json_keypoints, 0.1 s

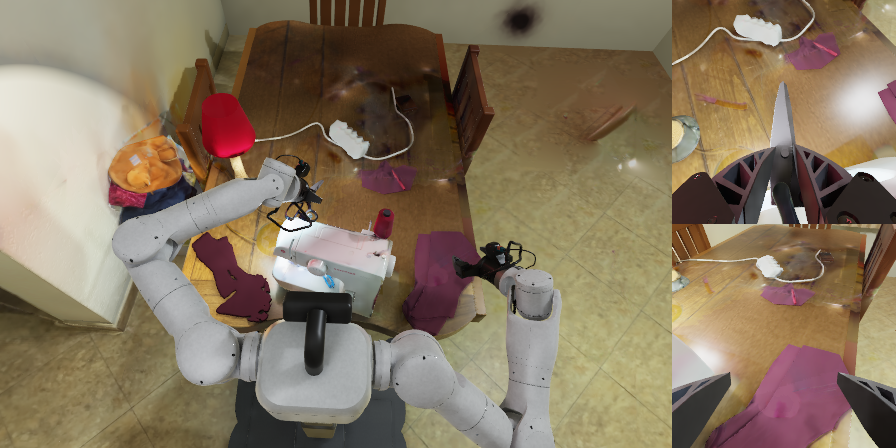R 357 -413 267, 73 31 -61, 38 -92 -2, 89. L 505 67 321, 50 -24 -83, -42 -91 1, 24. Camera -182 -26 1272, 53 0 -85, 5 -100 3
{"right": {"points": [270.2, -450.1, 340.2, 336.4, -362.3, 267.5, 378.2, -463.3, 265.7]}, "left": {"points": [444.9, 95.7, 421.3, 495.3, 47.2, 321.3, 514.0, 87.3, 321.1]}}

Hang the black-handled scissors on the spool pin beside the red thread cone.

{"left": {"points": [441.9, 80.2, 426.1, 496.5, 43.6, 325.2, 505.0, 61.7, 325.2]}}
